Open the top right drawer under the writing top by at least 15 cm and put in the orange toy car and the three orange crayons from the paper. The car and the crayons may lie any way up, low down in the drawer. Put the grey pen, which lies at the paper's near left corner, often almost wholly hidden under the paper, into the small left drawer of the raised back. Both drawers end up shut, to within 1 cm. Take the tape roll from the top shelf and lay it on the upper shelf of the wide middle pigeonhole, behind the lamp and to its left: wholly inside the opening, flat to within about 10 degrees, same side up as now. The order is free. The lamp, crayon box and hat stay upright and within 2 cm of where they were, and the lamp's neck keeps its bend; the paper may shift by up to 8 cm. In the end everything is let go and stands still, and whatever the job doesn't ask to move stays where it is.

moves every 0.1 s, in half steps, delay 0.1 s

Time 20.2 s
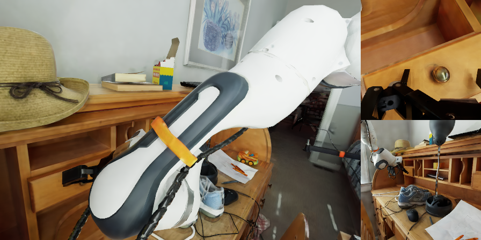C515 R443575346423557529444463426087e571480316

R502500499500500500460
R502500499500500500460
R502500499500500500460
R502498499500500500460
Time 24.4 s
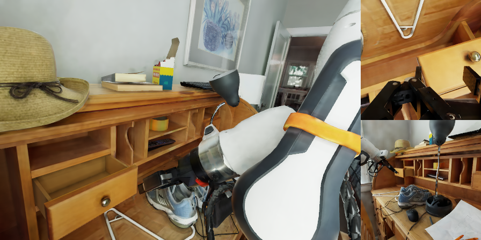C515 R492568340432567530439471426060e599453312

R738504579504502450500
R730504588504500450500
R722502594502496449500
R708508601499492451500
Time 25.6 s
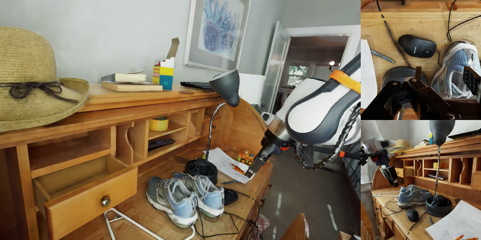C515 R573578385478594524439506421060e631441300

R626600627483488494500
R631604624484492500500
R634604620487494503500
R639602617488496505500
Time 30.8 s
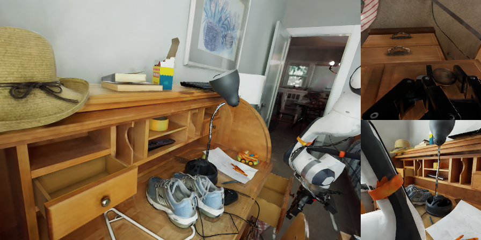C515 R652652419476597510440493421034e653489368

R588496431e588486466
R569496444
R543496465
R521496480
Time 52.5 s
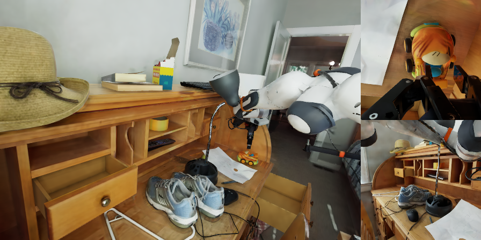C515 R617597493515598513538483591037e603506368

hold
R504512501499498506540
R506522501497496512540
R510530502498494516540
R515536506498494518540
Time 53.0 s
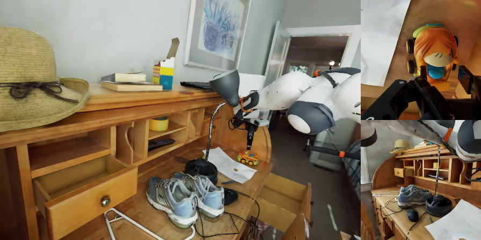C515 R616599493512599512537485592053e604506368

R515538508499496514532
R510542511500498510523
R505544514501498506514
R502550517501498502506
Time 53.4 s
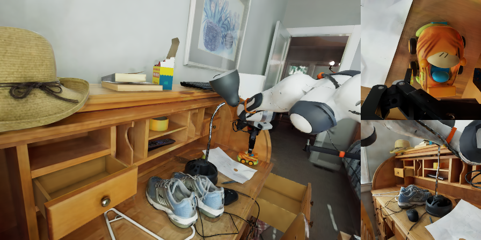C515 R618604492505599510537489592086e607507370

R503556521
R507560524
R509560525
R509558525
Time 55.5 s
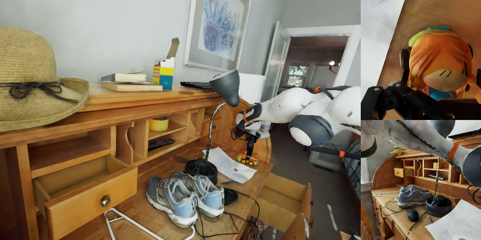C515 R619616495504599511536488593089e611517373

R499498494
R499498494
R499498494
R499498494500500500460
R499498494500500500460
R499498494500500500460
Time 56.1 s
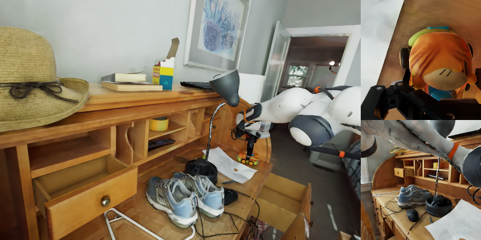C515 R619616495505599511536488593081e611517373

R499496498500500500460
R499498498500500502460
R500498500500500502460
R499474496500500502460
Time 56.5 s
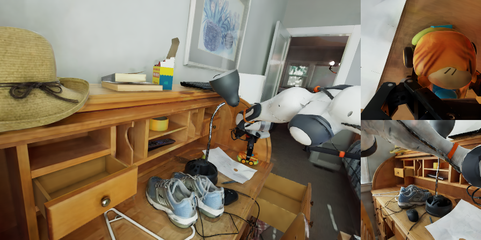C515 R619616494505599511536488593068e611516372

R498450491
R503432472500484500490
R511422453499468498490
R526440424496442493490
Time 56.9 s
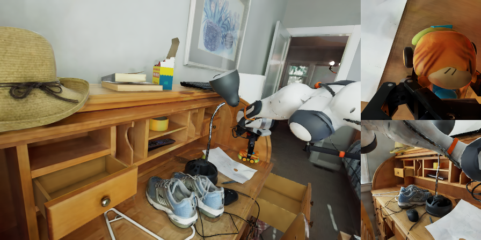C515 R619611493505599511534488593068e609512371

R539462404496422491490
R549484390495410488490
R553496383495404488490
R549500380494400490490
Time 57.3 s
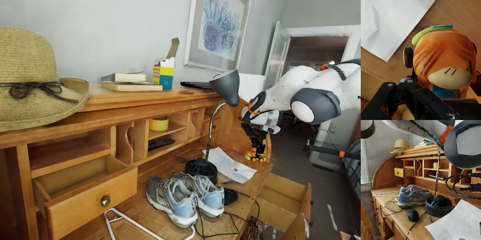C515 R625606482505599510499490599068e604498366

R546496384494398490490
R545490387494398490490
R544486391496398491490
R543484395496398491490
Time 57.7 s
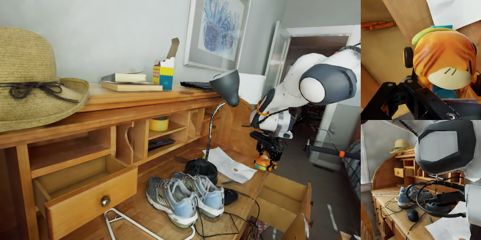C515 R633608465506599508453496588068e604485360

R545482398498398491490
R548486402498398491490
R551488405498398491490
R557514425499406494490
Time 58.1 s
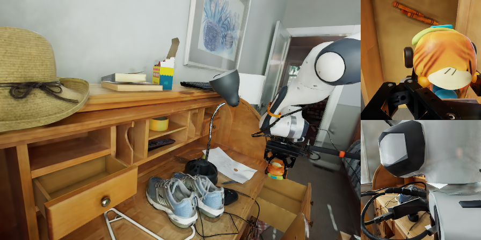C515 R640609449508599507417503555068e608475355

R560538446499412494490
R555566486503438495490
R553588521505460495490
R546604548505478495490
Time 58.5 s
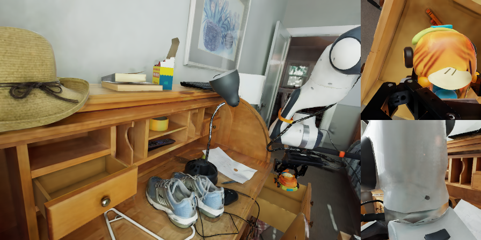C515 R646616437506600506402505520068e615471355

R544618566507488496490
R543626578507492497490e535620584
R544630584507496497490
R542624582507496497490
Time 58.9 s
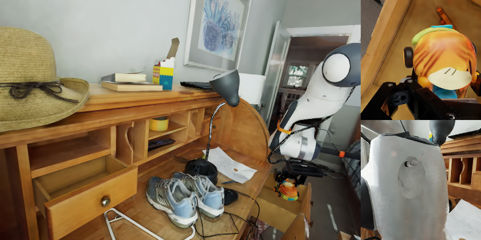C515 R650630439506600506401505514068e620480363

R541614580509498498490
R534598574509498498490
R529586569509498498490
R526572564511496498490
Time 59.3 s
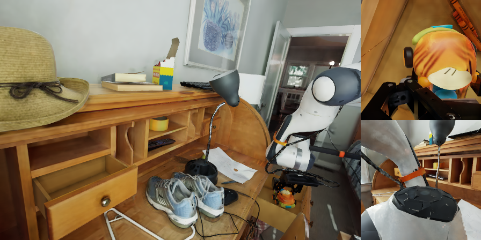C515 R654644443507600505401506514068e622493370

R523564559510498500490
R520548552510498500490
R520532546508498500490
R518520543508498500490
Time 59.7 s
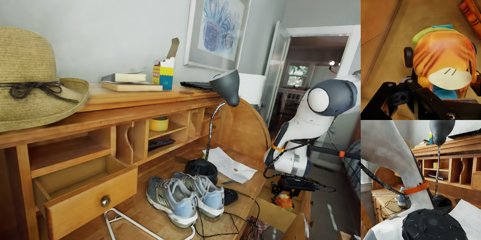C515 R655652445507600505401506514068e624500373

R515514541508498500490
R514512538508498500490
R514512534508498500490
R513512530506498499490
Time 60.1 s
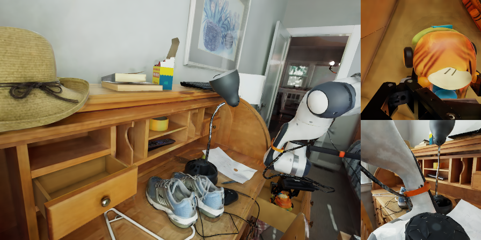C515 R656652447507600507401506514068e624502373

R511510523
R505506515
R500502508
hold
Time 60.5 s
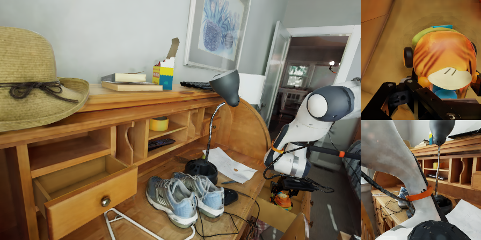C515 R658654451507599509401506513068e626504374

R497500495
R497500493
R497500493
R497500493
R497500493
R497500493
R497500493
R497500493
R497500493500500500521
R497500493500500500521
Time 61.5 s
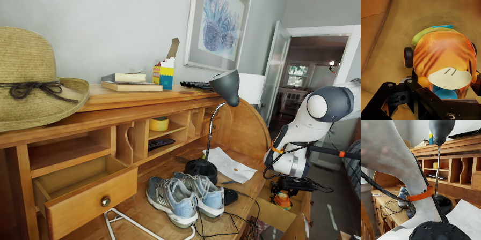C515 R657654452507599509401506513068e626505374

R497500493500500500521
R500496498500500500514
R501470502502500500505
R501446502
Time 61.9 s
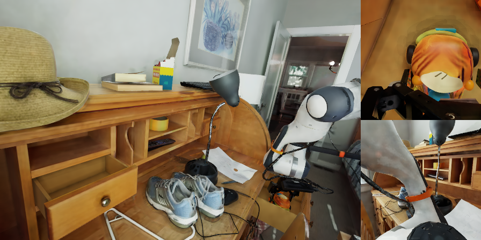C515 R656655450507599509401506513089e625504374

R493416478502496500500
R484390453500494500500
R471368413498490500500
R458356383498488501500
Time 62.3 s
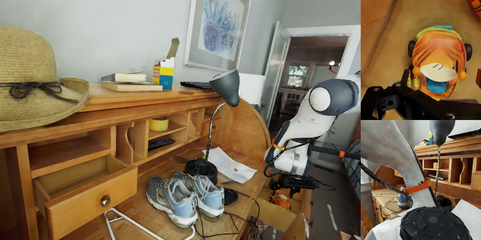C515 R656647449507599510401506511089e625497372

R456350358494482507500
R459350342491476512500
R487372347491460519500
R511394357494448525500
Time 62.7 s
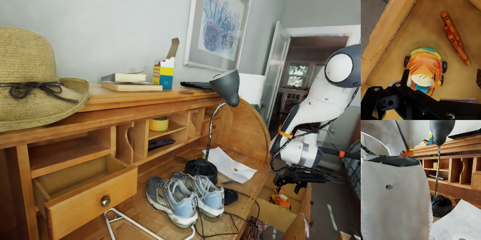C515 R650630433504600508400504500089e624478362

R535424381495442532500
R552444403498440534500
R557462423500438533500
R555474435505438530500
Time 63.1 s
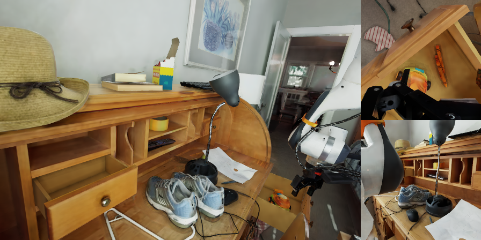C515 R655621416490599505404492472089e638464352

R550488436511434523500
R547498433516430518500
R546528437522432511500
R546554443525434508500
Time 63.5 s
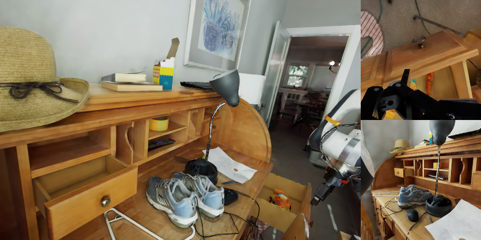C515 R664621406479598504421485441089e651462348

R540590470528452505500
R532624495526470502500
R511628523519484507500
R493622548514494510500
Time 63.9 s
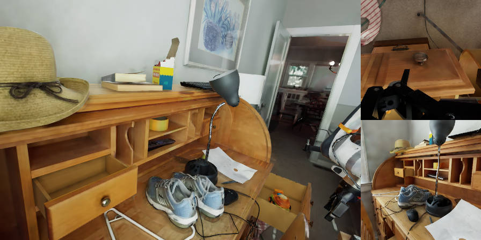C515 R670631398475596511438493422089e664467349

R478588565510498509500
R468556573507502506500
R458528574505502503500
R452512573
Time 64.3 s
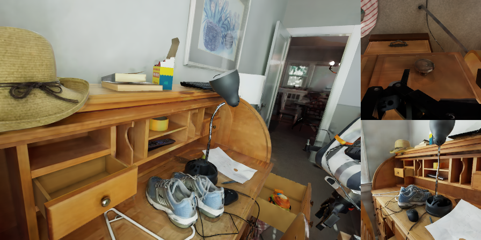C515 R666643403471595513441493420089e673479355

R434504579
R420504586502506499500
R400504600
R385504610
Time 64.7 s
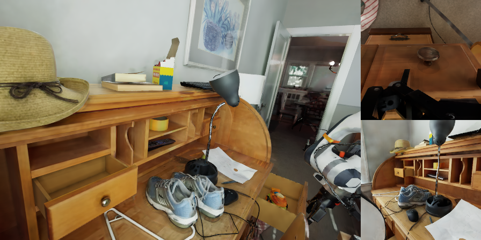C515 R658644410472595514441494419089e668481359

R380504615
R380506615
R390506607
R402508600
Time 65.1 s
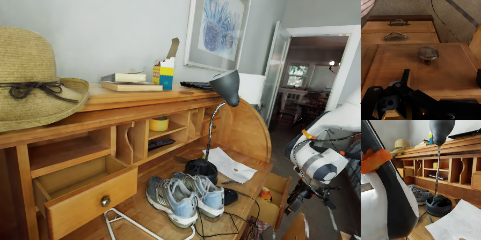C515 R641643422472595515440495420089e657483364

R418508587
R430508580
R443508569
R453508561499502506500
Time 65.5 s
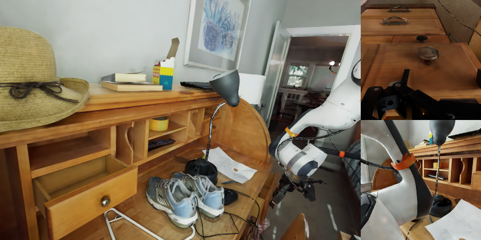C515 R629643431473595516440496420089e647486368

R460508554499502506500
R465508551
R473508543
R481506537
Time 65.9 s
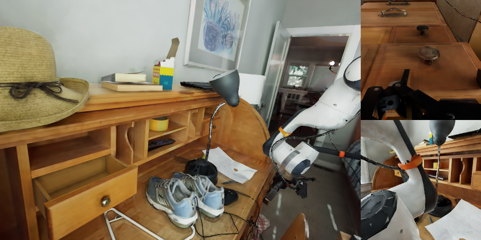C515 R624644436473595516440496420089e643487369

R486506532
R489506528
R492506527
R492504525
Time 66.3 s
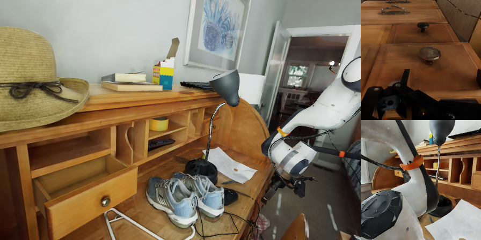C515 R623644437472595516439496421089e642488369

R492504523
R492504517
R493502511
R496502507
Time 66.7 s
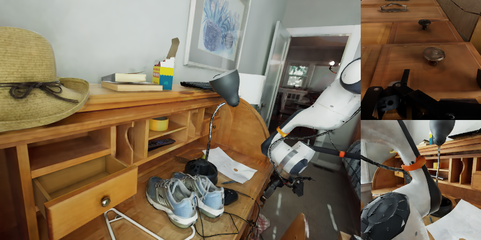C515 R623644439471594516439495421089e642489370

R497500503
hold
hold
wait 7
R513480491500500500460
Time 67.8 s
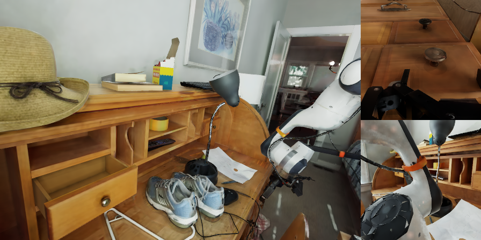C515 R623645440471594516439495421089e642489370

R525462479500500500460
R530424468500500500460
R535388457500500500469
R523346446498498500478
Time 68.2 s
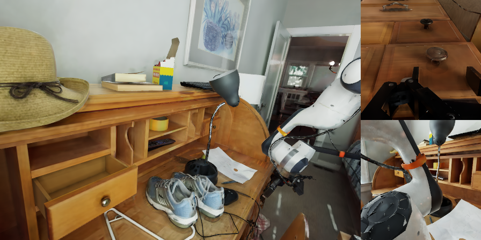C515 R624642440471594516439495421062e642486369

R509316436498498500488
R478318429497480497500
R443326429497464495500
R412370438500446492500
